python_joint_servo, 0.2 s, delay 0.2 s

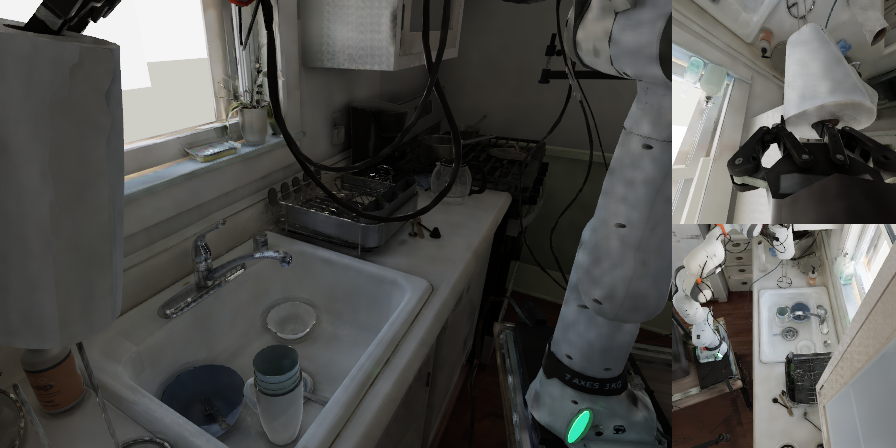R joints -17 -2 40 -87 4 133 -4, 643 295 573, 66 32 -68, -45 89 -2, 48. Camera 292 621 582, 22 -87 -44, -97 -25 0
arm.servo_j([-0.300, -0.037, 0.706, -1.518, 0.073, 2.316, -0.069])
arm.gripper.move(0.048)

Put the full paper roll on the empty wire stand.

arm.servo_j([-0.262, 0.070, 0.717, -1.391, -0.030, 2.197, 0.000])
arm.gripper.move(0.008)
